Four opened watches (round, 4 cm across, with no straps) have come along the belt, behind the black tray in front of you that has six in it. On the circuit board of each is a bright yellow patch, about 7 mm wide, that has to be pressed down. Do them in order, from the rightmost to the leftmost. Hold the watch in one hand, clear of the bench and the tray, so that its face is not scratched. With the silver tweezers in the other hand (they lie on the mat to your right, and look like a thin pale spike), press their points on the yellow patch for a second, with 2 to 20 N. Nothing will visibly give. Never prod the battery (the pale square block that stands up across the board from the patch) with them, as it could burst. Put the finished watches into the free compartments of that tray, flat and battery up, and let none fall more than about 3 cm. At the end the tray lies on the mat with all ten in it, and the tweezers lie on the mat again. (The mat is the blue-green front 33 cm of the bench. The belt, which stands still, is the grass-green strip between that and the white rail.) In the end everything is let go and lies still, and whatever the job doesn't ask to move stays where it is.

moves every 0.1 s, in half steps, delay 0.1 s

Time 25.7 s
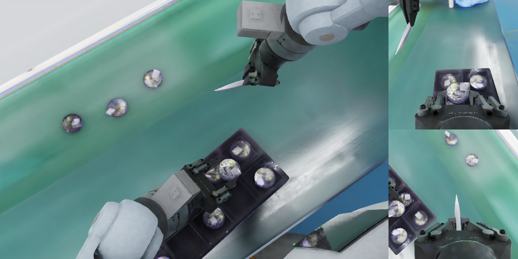C570 R522708347476597508503493600009e592561336 L518729311556568548563503422041e435666194

L506514466498496496490
L506518462496496495490e494474475
L505512475e492478490
L497516482
L498514483
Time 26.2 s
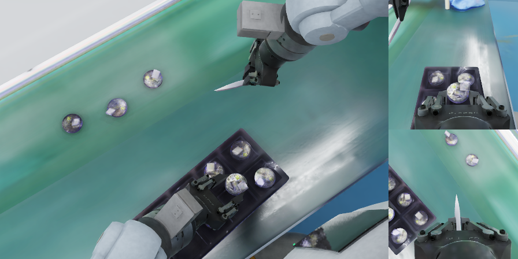C570 R522708347476597508503493600009e592561336 L521730305558566548564499423041e435663189

L501518479
L501516482
L497516485
L496516486
L496516486
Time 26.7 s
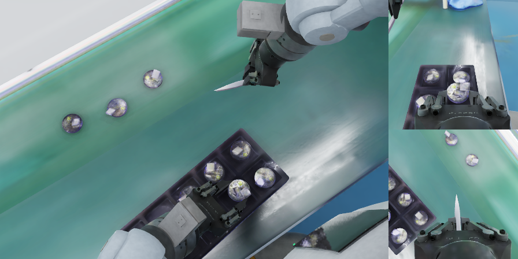C570 R522708347476597508503493600009e592561336 L522731302558566548564499423041e435662188

L497516485
L496514486
L494512490
L494512494e494492503
L493512496e495492504
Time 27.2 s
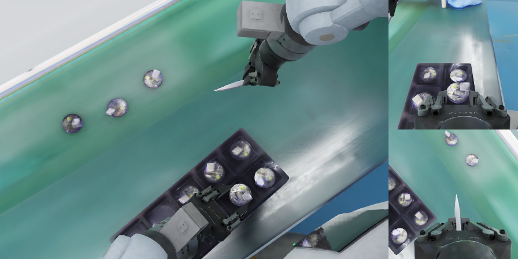C570 R522708347476597508503493600009e592561336 L523732300558566548564499423041e435661187

L490510497
L490510497
L495508497
L497506498
hold
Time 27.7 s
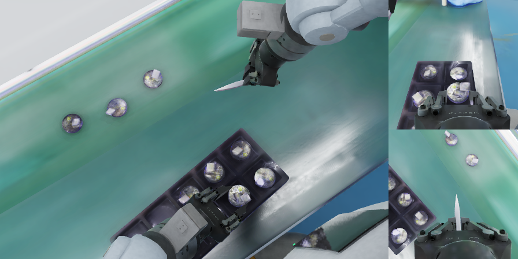C570 R522708347476597508503493600009e592561336 L522733300557566548565499424041e434660187

hold
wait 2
L500506500
L500510500
L502516501
L504518500
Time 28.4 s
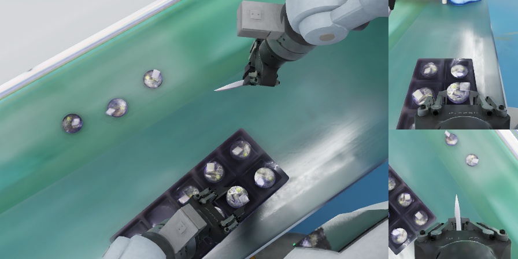C570 R522708347476597508503493600009e592561336 L522735300557567548565499424041e434660187

L503514499
L501508498
L502504501500502500514
L503502499500502500505
hold
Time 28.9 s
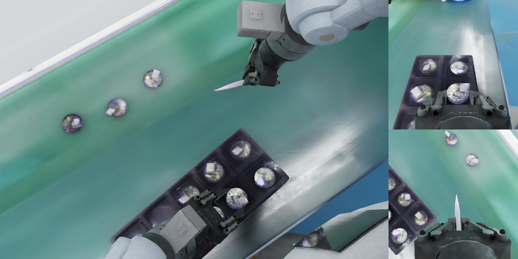C570 R522708347476597508503493600009e592561336 L522738300557567547564499423045e435661188

hold
hold
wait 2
L486470492
L471440483
L460450504502500501516
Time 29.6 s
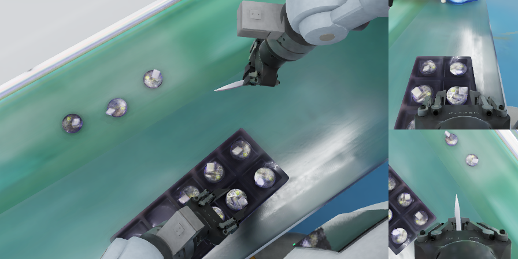C570 R522708347476597508503493600009e592561336 L520734298558567547564499423046e434659187

L465474528502500501516
L462494545500498500511
L462502549
L461504551
L461504551
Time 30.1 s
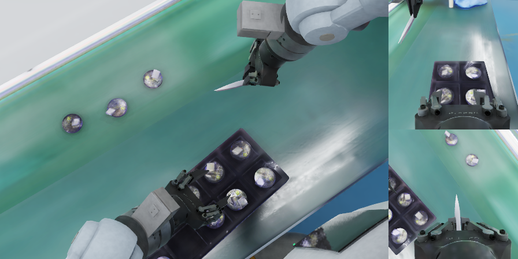C570 R522708347476597508503493600009e592561336 L511729306558567547564499423061e432657189

L462504552
L462506549499498502500
L461506551
L461504551
L461504551500496500500
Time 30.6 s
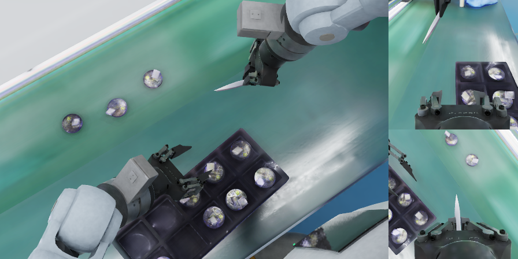C570 R522708347476597508503493600009e592561336 L503730319557567547564499423061e432662198

L459504550
L462504549
L461504551
L461504551
L462506549
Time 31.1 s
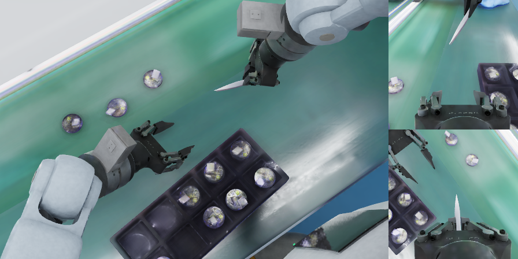C570 R522708347476597508503493600009e592561336 L494731331557567548565499424061e432665207

L462506549499496502500
L462506549
L462504549
L462504549
L460504548
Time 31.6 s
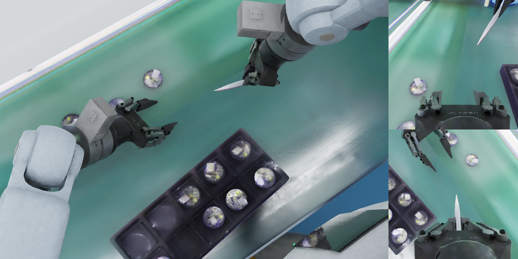C570 R522708347476597508503493600009e592561336 L486732344556567549566499425061e432668217

L462506549
L464506546
L469504537500498500500
L473504530
L484502516
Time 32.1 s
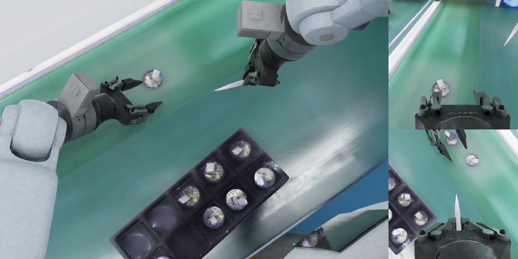C570 R522708347476597508503493600009e592561336 L478733355556567549567500425061e433668227

L487502513
L489502514
L488500516
L488500512
L490500508
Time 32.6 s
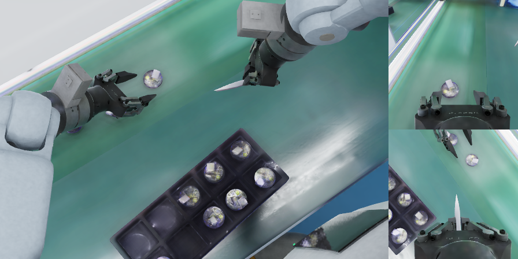C570 R522708347476597508503493600009e592561336 L475733358555567549567500426061e434668231

L493502508
L494502510
L494500510
L493500508
L496500502
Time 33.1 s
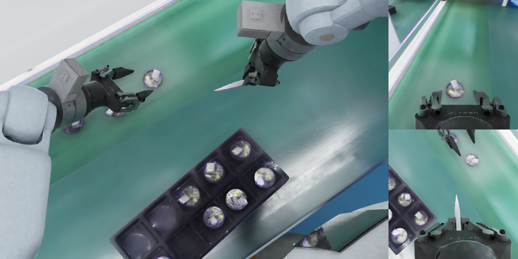C570 R522708347476597508503493600009e592561336 L474733361555567549567500426061e434668234

hold
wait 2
L510514511
L520528521
L524538523
L518542520
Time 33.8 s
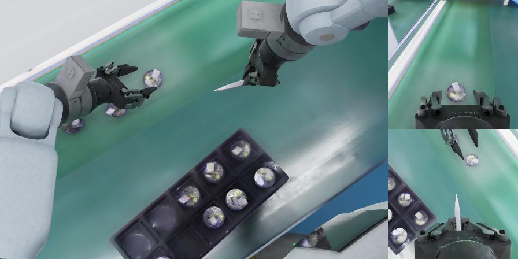C570 R522708347476597508503493600009e592561336 L476736364556567549566500425061e436669237

L511536513
L508526507
L501516503
L503510502
L501504503500498500466
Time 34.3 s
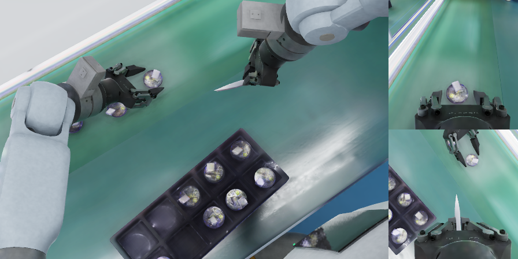C570 R522708347476597508503493600009e592561336 L479743367555567549567500425061e438672240

L500502500500498500466
L501502498500500500476
L498500499500500500487
L497500501500500500487
L498502499500500500487
L498488499
L498476499
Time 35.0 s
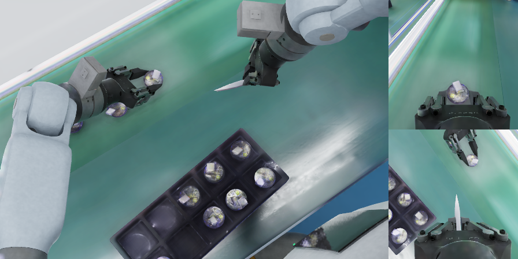C570 R522708347476597508503493600009e592561336 L479743367555567549567500426041e439672240

L501458503
L502450504
L503466502
L502486501e502506497
Le505508499
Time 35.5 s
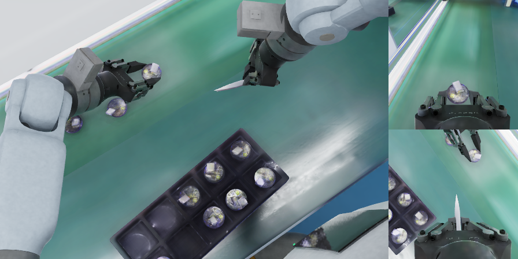C570 R522708347476597508503493600009e592561336 L479735367555567550567500426041e437670239

hold
L504500500
hold
R481496489 L504490481500504507490
R463494476 L503480460501506514490
R453492470 L503478451503508518490
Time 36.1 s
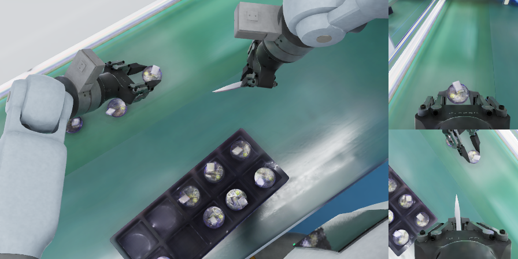C570 R520707346476597508504493600009e591561336 L479734364553569549566502425041e436670237

R452494472 L509482450504510516490
R452494472 L511490446504512516490
R452494472e476512509 L506496446503510518490
R453494473e480516511 L506496446503510518490
R450492471 L509496445503510518490
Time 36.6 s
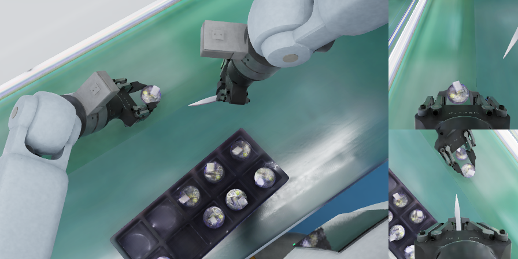C570 R509706338476597508503493600009e582561335 L479732351545576547559514420041e431665226

R470494484 L508496467501506510490
R472500488 L507496472502506508490
R471506490e483520513 L500498468503506511490
R469504486e485524517 L501498466501506510490
R481502493 L505498480501504505490
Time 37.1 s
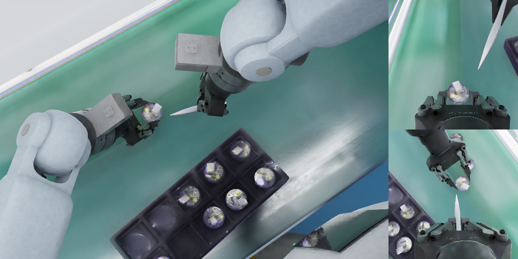C570 R500706333476597508503493600009e577564336 L480731342540579546552521417041e429662219

R485506498 L502498485501502505490
R486510501 L498500483500502507490
R484510500 L501500482501502505490
R486508501e495520516 L501500487500502504490
R488506500e499520518 L500500488500502504490
